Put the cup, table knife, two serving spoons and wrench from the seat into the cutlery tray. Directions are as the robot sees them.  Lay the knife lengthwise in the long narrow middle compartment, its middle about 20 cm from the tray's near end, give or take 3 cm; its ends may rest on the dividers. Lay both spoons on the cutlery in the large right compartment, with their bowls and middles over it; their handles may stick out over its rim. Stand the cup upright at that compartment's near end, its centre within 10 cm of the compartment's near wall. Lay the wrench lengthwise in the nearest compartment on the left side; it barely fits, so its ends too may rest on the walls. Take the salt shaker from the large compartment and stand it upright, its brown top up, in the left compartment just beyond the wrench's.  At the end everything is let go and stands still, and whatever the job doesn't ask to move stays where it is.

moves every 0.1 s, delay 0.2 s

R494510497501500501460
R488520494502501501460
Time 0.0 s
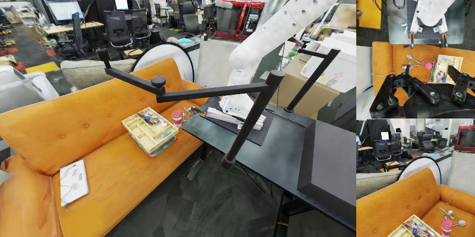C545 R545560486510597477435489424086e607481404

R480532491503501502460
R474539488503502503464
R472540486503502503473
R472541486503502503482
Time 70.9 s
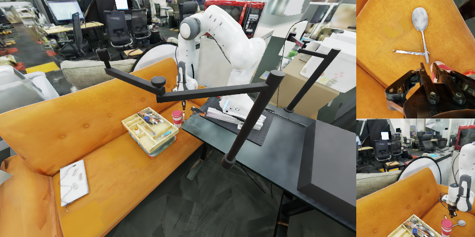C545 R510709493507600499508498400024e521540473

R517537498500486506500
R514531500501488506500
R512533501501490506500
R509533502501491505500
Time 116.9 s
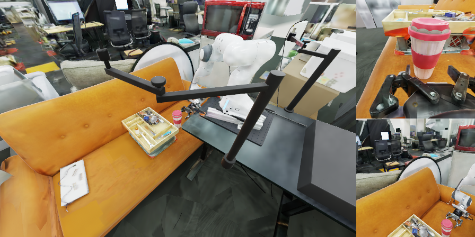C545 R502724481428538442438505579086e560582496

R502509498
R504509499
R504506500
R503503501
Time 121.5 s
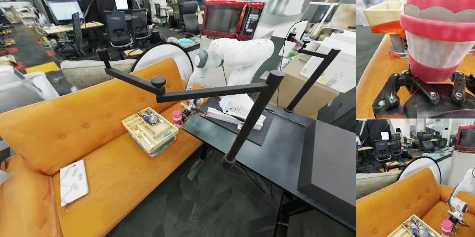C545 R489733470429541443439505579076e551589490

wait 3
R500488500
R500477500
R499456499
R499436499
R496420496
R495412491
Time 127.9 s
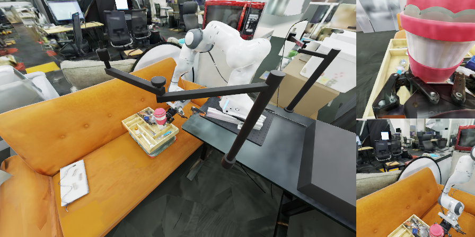C545 R456700438429541442439506579076e530559485

R497513500
R497514500
R496515500
R496516500
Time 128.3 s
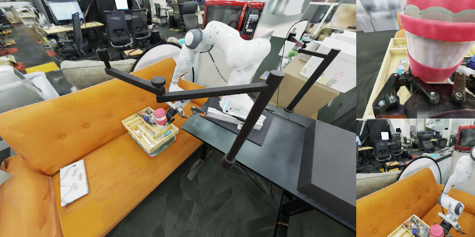C545 R457700437430541442439506579076e529560484

R496516500e495516494
R496515500e495515495
R496513500
R495511499
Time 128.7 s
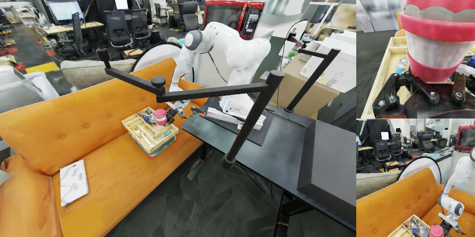C545 R457702437430541442439506579076e529561484

R495510500
R496510501
R496510501
R497509500
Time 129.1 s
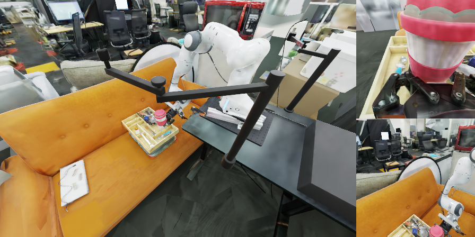C545 R456702437430541442438505578076e528561483

R498507499
R499505500
R500500500
R500500500500500500490
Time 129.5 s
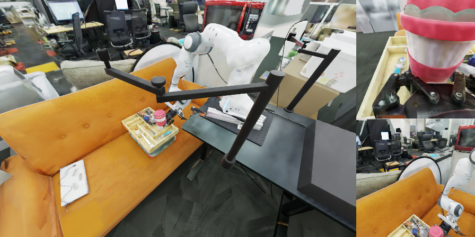C545 R455703437429540442439506579076e528563483

hold
hold
R500500500500500500514
R500500500500500500510
R500500500500500500510
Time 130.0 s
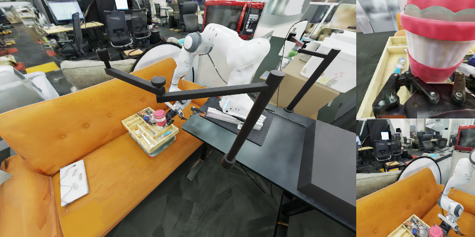C545 R455704437429540442439506579076e528563483

R500500500500500500505
hold
hold
hold
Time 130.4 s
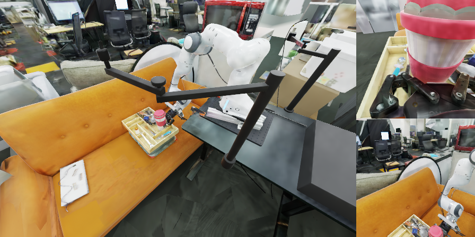C545 R455704437428540442440506579086e528563483

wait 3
R502500499
R511496506
R519491512
R529485521
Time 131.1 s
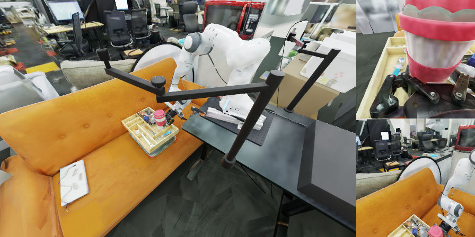C545 R455703438428539443440506580086e529563483

R536479527
R533477524
R532465524
R532455522
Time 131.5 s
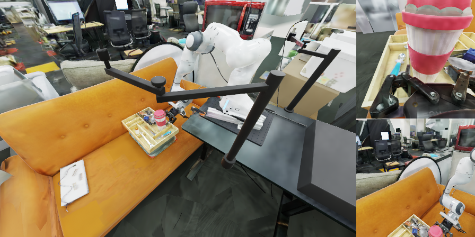C545 R461703443428540443440506580086e532561487

R529451519
R526449516
R519460509
R513470503
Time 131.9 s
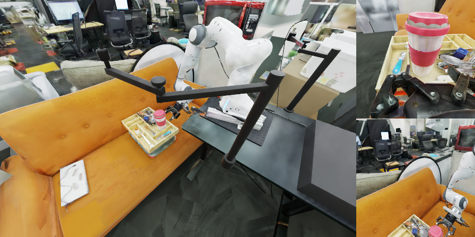C545 R469694451428540444440505580086e537553490

R509480499
R506486497
R505489498
R504490499
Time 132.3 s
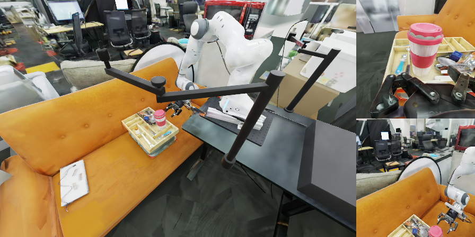C545 R471689452428541443440505580086e539546491

R504491500
R502493500
R501496499
hold
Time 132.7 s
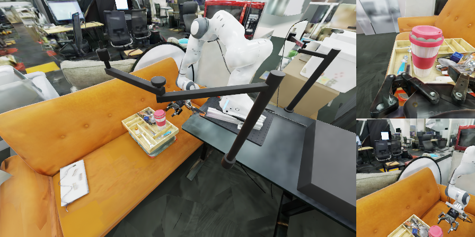C545 R472687452428539443440506580086e539545491

hold
R500502500
R500502501
R500502502
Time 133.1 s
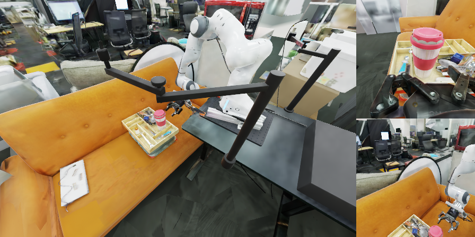C545 R472686451429540442439506579086e538543490

R499502501
R499502501
R498501501
R498501501
R498501501
R498502501
R498502501
R498502501
R498502501
R498501501
R498501501
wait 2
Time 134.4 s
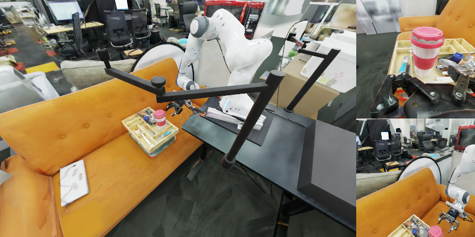C545 R473686452429540442439506579086e538543490

hold
hold
hold
hold
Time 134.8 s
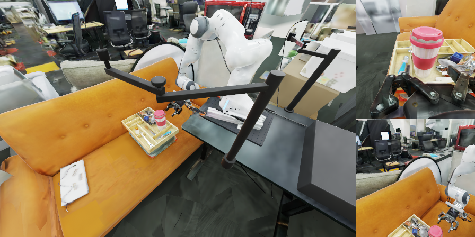C545 R472686452429540442439506579086e538544490

hold
hold
hold
hold
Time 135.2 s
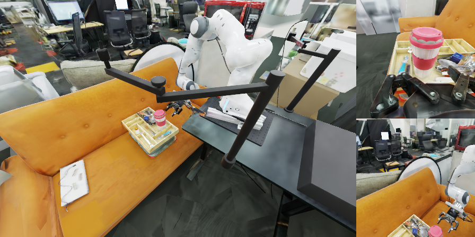C545 R472686452429540442439506579086e538544490

hold
hold
hold
hold
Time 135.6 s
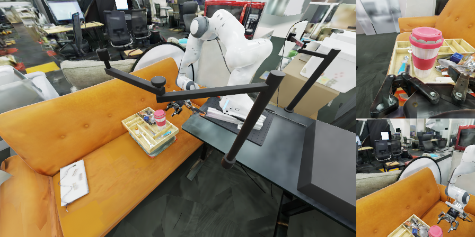C545 R472686452429540442439506579086e538544490

hold
hold
hold
hold
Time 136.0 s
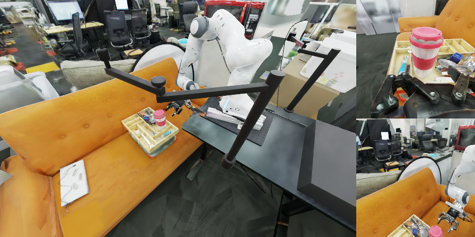C545 R472686452429540442439506579086e538544490

done
